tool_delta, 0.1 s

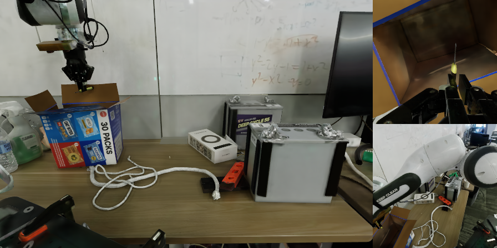R -424 121 815, 2 100 4, -97 1 23, 12. Camera 424, -1 33 95, 100 2 0

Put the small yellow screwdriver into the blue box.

R493506505499501500488
